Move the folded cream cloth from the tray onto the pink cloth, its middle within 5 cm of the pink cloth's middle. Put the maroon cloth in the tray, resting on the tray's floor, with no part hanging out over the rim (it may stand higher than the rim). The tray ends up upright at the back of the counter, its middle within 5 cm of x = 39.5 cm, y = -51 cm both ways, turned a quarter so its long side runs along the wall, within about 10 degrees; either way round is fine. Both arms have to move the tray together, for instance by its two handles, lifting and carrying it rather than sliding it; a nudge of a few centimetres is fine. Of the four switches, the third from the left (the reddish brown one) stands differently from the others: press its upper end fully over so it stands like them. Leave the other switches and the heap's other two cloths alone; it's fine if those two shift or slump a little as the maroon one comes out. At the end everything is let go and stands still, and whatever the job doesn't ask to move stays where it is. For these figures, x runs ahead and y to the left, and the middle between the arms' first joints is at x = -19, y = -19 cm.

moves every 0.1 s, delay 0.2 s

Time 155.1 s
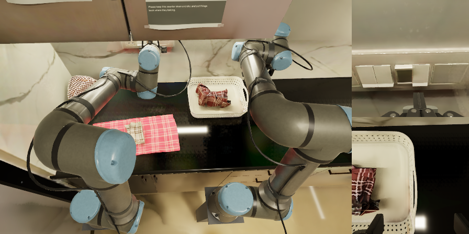C561 R607717422500600500600500504088 L475677447498552585600499503000

L497499500
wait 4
L499500501
L499500502
L500500503
L500500503
L500501503
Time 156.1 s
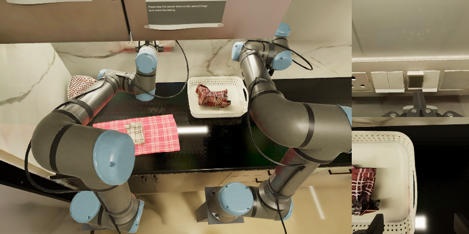C561 R607717422500600500600500504088 L473676447497550587600500504000

L500501502
L500501503
L500500503
L499501504
L499501504
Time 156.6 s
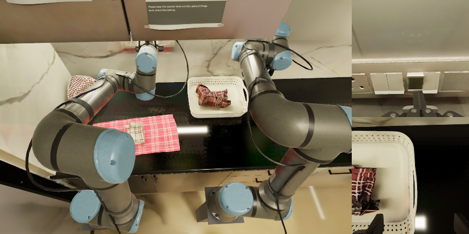C561 R607717422500600500600500504088 L473676448497550587600500504000

L499501504
L500500502
L500500502
L500500503
L500500504
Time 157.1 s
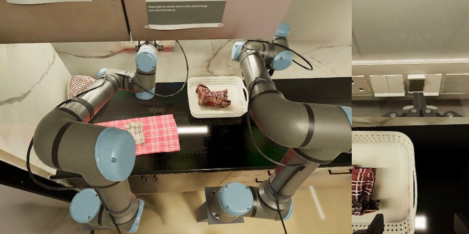C561 R607717422500600500600500504088 L473676449497550587600500504000

L500501503
L500501503
L500501502
L499500503
L499501502
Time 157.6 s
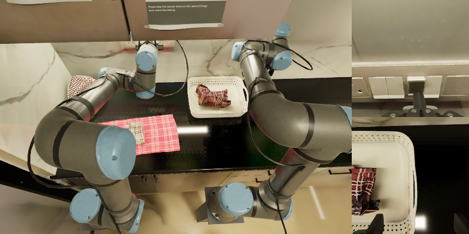C561 R607717422500600500600500504088 L473676450497550587600500504000

L499501503
L500501503
L500501504
L500501502
L500501502
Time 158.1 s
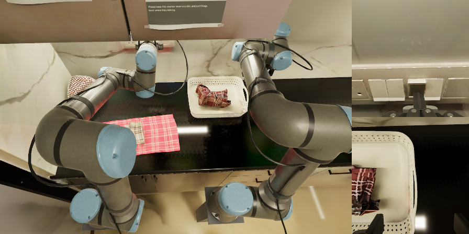C561 R607717422500600500600500504088 L472676451497550587600500504000

L500501502
L499501503
L499501503
L499501503
L500501503
L500501503
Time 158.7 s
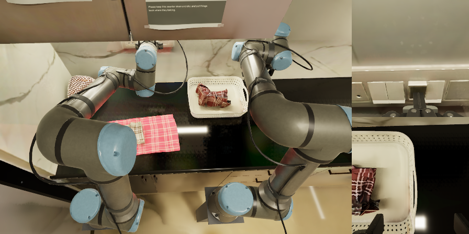C561 R607717422500600500600500504088 L472677452497550587600500504000

L500500503
L500501502
L500501502
L500501502
L500500502
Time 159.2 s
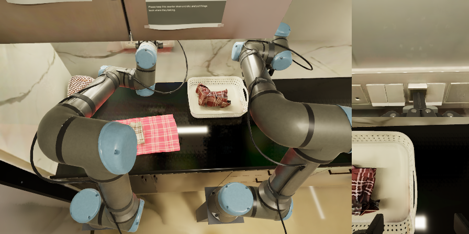C561 R607717422500600500600500504088 L472677453497550587600500504000

L500501502
hold
L500501502
hold
hold
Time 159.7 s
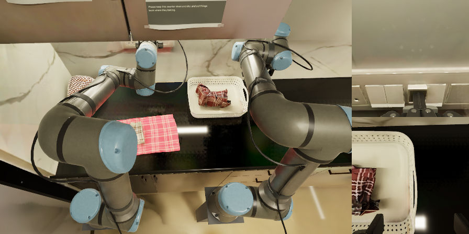C561 R607717422500600500600500504088 L472677454497550587600500504000

hold
hold
L500500501
hold
L500500501
hold
hold
L500500501
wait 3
L500500501
hold
hold
L500500500
L500500500
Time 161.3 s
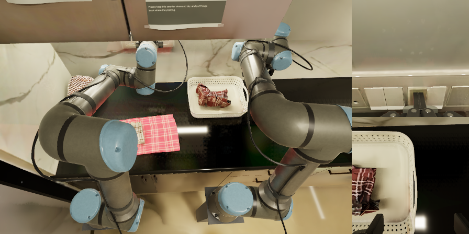C561 R607717422500600500600500504088 L472677454497550587600500504000

hold
hold
hold
hold
L501503487
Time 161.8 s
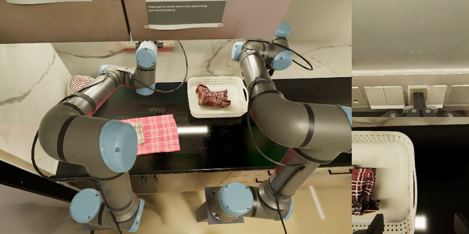C561 R607717422500600500600500504088 L472677454497550587600500504000

L503509461
L505515436
L504513440
L502507468
L501501492
hold
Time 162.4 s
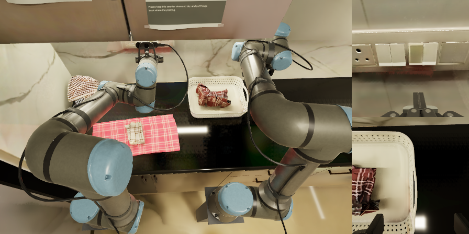C561 R607717422500600500600500504088 L473682434497550587600500504000

hold
hold
L500499500500500500540
L500500500500500500540
L500500500500500500540
L500500500500500500540
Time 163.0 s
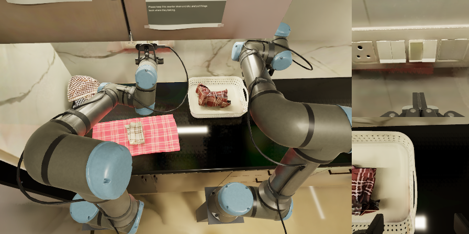C561 R607717422500600500600500504088 L473682434497550587600500504014

L500500500500500500540
L500500500500500500540
L500500500500500500537
L500500500500500500525
L500500500500500500514
